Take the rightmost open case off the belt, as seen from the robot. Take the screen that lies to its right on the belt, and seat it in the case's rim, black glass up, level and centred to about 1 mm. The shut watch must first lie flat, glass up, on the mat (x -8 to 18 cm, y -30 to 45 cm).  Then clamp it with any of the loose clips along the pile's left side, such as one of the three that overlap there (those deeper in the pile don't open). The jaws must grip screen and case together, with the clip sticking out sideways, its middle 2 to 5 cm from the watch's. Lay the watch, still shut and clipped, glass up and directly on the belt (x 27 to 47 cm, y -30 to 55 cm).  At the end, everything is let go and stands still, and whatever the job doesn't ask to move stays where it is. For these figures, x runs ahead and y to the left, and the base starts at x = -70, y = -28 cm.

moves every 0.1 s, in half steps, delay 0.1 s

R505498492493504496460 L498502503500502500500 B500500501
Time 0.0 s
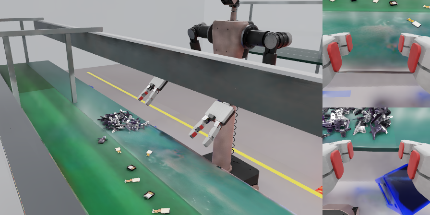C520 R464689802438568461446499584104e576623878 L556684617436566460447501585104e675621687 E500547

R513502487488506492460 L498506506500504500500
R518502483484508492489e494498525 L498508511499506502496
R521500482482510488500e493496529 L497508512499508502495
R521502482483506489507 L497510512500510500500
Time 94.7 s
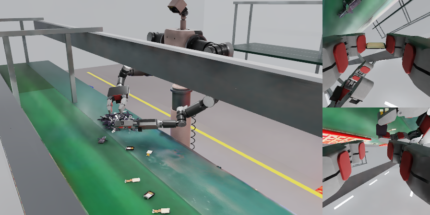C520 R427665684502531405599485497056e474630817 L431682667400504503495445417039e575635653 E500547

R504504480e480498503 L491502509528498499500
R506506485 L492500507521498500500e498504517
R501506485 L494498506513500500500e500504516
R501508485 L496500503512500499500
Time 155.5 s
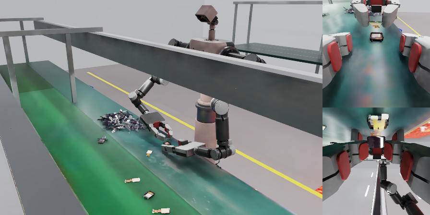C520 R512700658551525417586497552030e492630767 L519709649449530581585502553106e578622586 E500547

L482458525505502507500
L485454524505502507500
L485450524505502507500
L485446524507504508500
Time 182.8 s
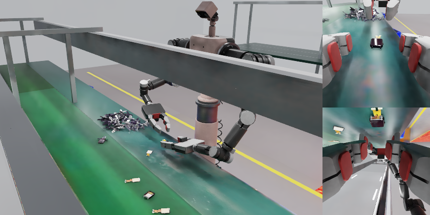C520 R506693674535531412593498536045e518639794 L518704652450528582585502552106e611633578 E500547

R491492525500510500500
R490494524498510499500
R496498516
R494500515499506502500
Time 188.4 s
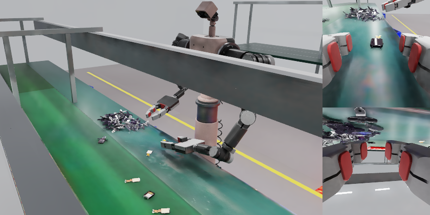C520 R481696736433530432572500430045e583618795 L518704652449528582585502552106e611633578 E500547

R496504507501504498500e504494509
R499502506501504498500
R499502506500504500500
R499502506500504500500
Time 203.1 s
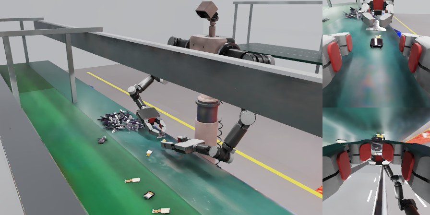C520 R501704677545532417588498547016e492628782 L518704652449528582585502552106e611633579 E500547

R502506496500498500500
R502506496
R500506496
R500504496
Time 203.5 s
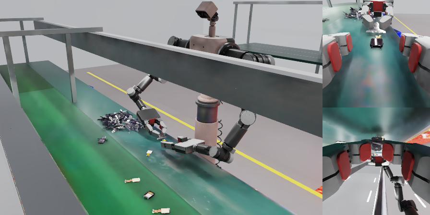C520 R502706677545533417588498547016e490626778 L518704652449528582585502552106e611633578 E500547

R500504496500498500500
R499506497e496508495 Le510512494
R499504497e496510498 Le510512494
R500506500
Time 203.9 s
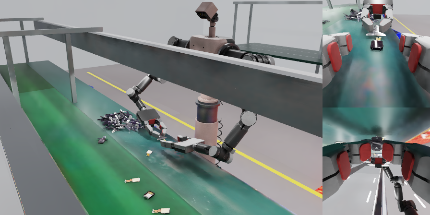C520 R502706676546533417588499548016e489626777 L518703652449527582585503552106e612634578 E500547

R500506500
R500506500
R500506500
R500506500 Le510512494
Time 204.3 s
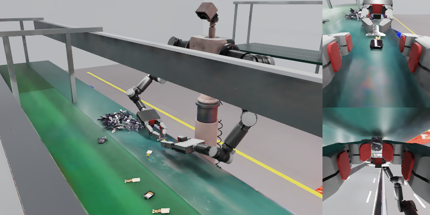C520 R502707676546533417588499548016e489627777 L518704652449527582585503552106e613635578 E500547

R500504500 Le508512493
R500506500
R500504500
R500506500
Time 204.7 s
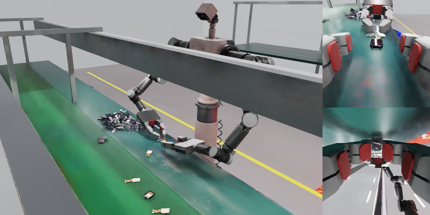C520 R502708676546533417588499548016e489628776 L518704652449527582585503552106e614636577 E500547

R498504499
hold
hold
hold
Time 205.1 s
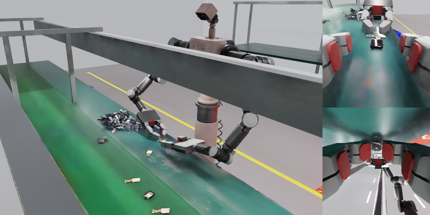C520 R502708676546533417588499548016e489628776 L517703652449527582585503552106e614636577 E500547

hold
R499498502500500500526
R499496502500500500526
R500498500500500500506
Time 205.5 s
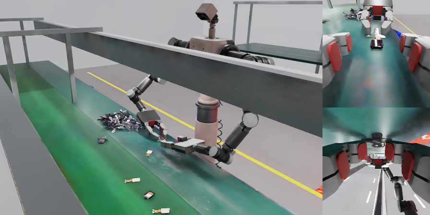C520 R502708676546533417588499548042e489628776 L517703652449527582585503552106e614636577 E500547

hold
hold
hold
hold
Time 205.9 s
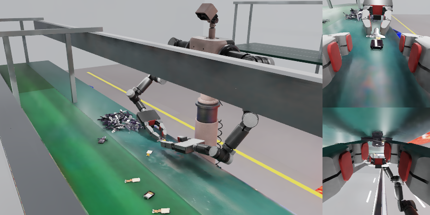C520 R502708676546533417588499548040e489628776 L517703652449527582585503552106e614636577 E500547

hold
R500494500
R500488500
R499478502507500504500
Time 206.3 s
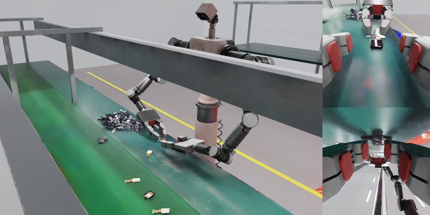C520 R502706675546532417588498548039e489625776 L518705651449528582585502552106e612634578 E500547

R495470504510496503500 L497496501
R498480504507498504500 L497496501
R502488501504504505500 L494492503
R502484505513504509500e417352379 L485480510503502508500e492504503
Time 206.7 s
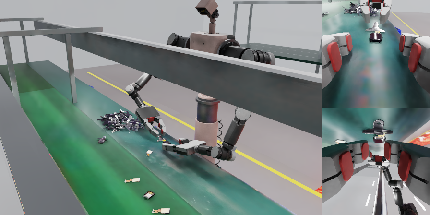C520 R501703676546537420587498549040e485614772 L520707650450531581585499553106e605628581 E500547

R496476507526504516500e405298341 L483476516504502509500e496510503
R493468514529504518500e428302361 L488492510502502505500
R497466523529500517500e458328395 L503510499
R502474522519498512471e483392442 L512522490
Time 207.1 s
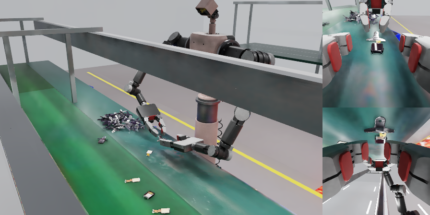C520 R501701678541551425588498547040e478597759 L516701653450526583586504551106e604628581 E500547

R505488507505500503471 L514524491
L507516495
L505510496
L504504497
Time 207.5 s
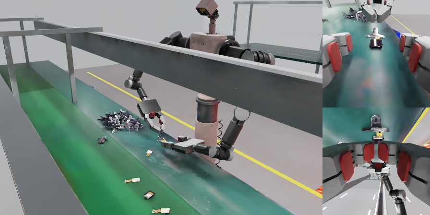C520 R501699678541554426588498547010e476587753 L518704652450528582586502551106e604628581 E500547

hold
hold
hold
hold
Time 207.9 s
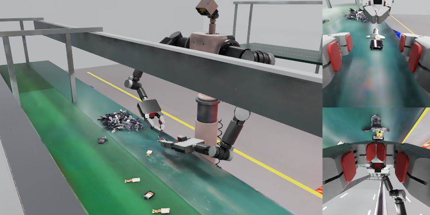C520 R501699678541554426588498547010e476587753 L517703652450527582586502551106e604628581 E500547

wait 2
Re501506503
R500500496498498499500e501510503
R503500490496498498500e502516505
R506500485496498495500e503520506
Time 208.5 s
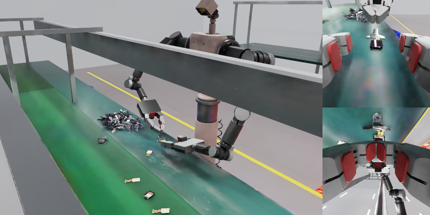C520 R502699676542552426588499548010e476588753 L517703652450527582586502551106e604628581 E500547

R507498483496498495500e505524507
R506498480495496497500e505524507
R508496477494496495500e508532511
R509496478494496495500e509536514
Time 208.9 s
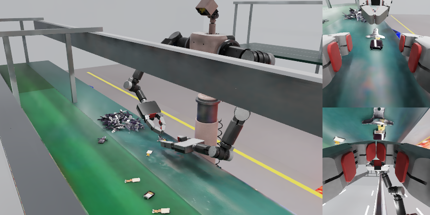C520 R503698672545548425586498550010e478594755 L517703652450527582586502551106e604628581 E500547

R509498478494496495500e510538515
R508498477493494496500e514542516
R509498482493494496500e516544517
R508496484494496495500e518544518
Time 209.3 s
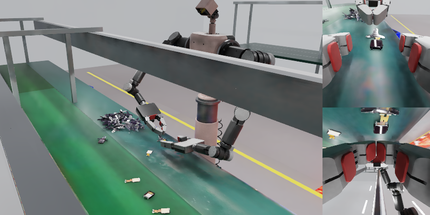C520 R505697667550542424584497554010e480602758 L517703652450527582586502551106e604628581 E500547

R509498487496494495500e519544519
R507498490496494498500e521542520
R509502496e521538520
R505502498498498499500e525538522
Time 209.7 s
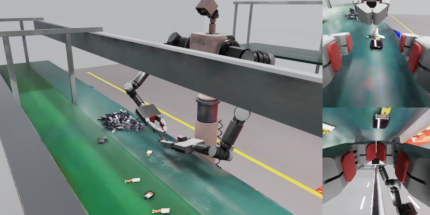C520 R507696664554538425582497557010e485611763 L518705651450528582586502552106e604628581 E500547

R504498502500496500500e525540522 Le513506498
R501498503e525542526 Le515510497
R498496504e519542537 L503504499e511512501
R501506516503498504500e527538530 L498506499
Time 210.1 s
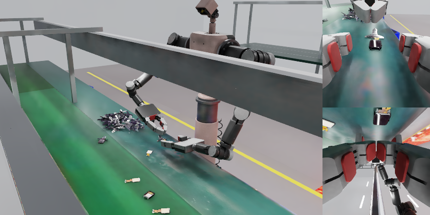C520 R507695665555538426581497558010e491619768 L518704652451528582586502551106e603628581 E500547

R495506513504500505500e533536528
R494502515504502505500e532530526
R492502519506504505500e534530529
R492500520506504505500e533526528
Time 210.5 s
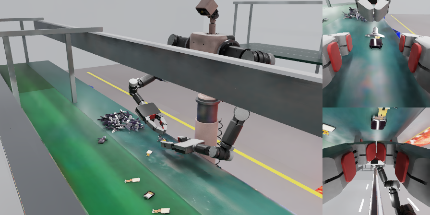C520 R506695668552543426582497557010e498626774 L518704652450528582586502551106e604628581 E500547

R491500522504506505500e530522525
R488500519504506505500e531520523
R489500521506506505500e526516520
R490496519506506505500e526516523
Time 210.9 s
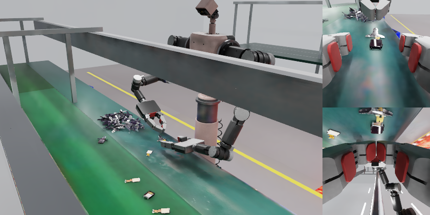C520 R504694673548548426585498553010e504631779 L518704652450527582586502551106e604628581 E500547

R490496519505506503500e524512519
R491498518503506504500e521510516
R490498515503506504500e519510515
R493498512504504502500e514506512
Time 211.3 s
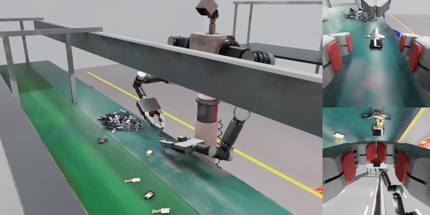C520 R502693676543551426587498550010e509633782 L518704652450527582586502551106e604628581 E500547

R494498508504504502500e509504509
R497500505e506504505
Re502502501
hold
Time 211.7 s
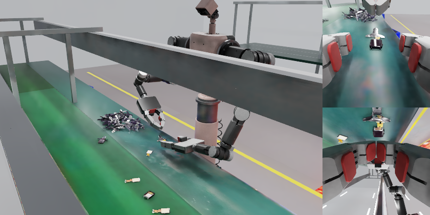C520 R501693678542552426588498548010e510634784 L518704652450527582586502551106e604628581 E500547

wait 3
Re484496526
Re500500500
R499506506e495498509
R499496493e502500496
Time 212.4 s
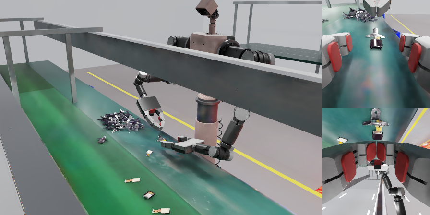C520 R501692677542552425588498548010e510634785 L518704652450527582586502551106e604628581 E500547

R502504505e494498511
R498498495e502502496
R501506507e495498509
R501496494e503502495
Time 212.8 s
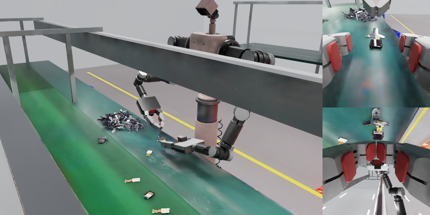C520 R501692677542552425588498548010e510634785 L518704652450527582586502551106e604628581 E500547

R502504505e496500507
R498496495e503502495
R499506506e495500506
R501498494e504502493
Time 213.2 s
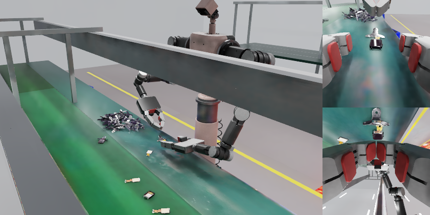C520 R501692677542552425588498548010e510634785 L518704652450527582586502551106e604628581 E500547

R502504505e497500505
R498496495e503502495
R502504505e496500507
R501498494e505502494
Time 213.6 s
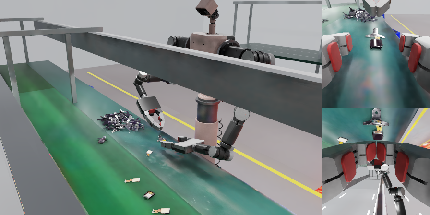C520 R501692677542552425588498548010e510634785 L518704652450527582586502551106e604628581 E500547

R499504506e495500504
R502498496e505502496
R500504504e496500507
R499496493e504502493
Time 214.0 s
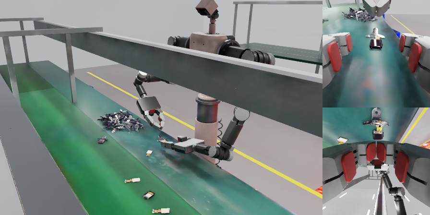C520 R501692677542552425588498548010e510634785 L518704652450527582586502551106e604628581 E500547

R502504505e496500507
R500498496e505502496
R499504506e495500504
R501496494e504502493
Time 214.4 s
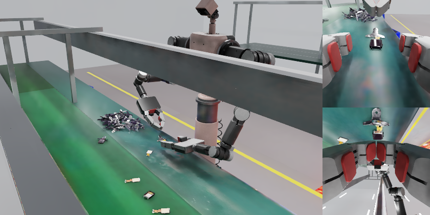C520 R501692677542552425588498548010e510634785 L518704652450527582586502551106e604628581 E500547

R502504505e496500507
R500498496e504502493
R502506505e497500505
R501496494e503502495
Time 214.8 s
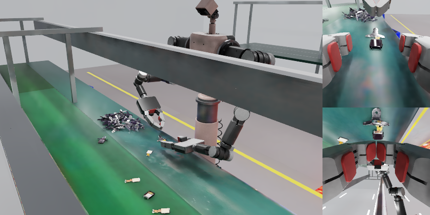C520 R501692677542552425588498548010e510634785 L518704652450527582586502551106e604628581 E500547

R501504507e496500507
R498498495e504502493
R500506504e495500504
R501496494e503502495
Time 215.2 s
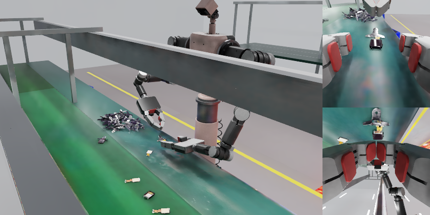C520 R501692677542552425588498548010e510634785 L518704652450527582586502551106e604628581 E500547

R502504505e496500507
R498498495e504502493
R502504505e496500507
R500496496e503502495
